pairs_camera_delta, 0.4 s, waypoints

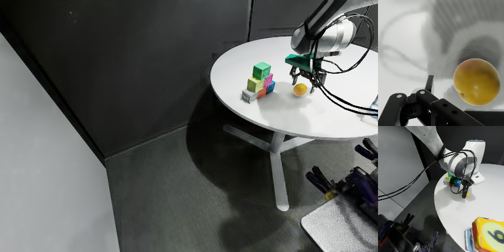R 534 -175 906, 12 72 69, -52 -55 66, 88. Camera 614, -11 -70 -70

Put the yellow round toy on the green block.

position x=+2 y=+3 z=+23 rotation rx=+1.0 ry=-0.7 rz=+0.0
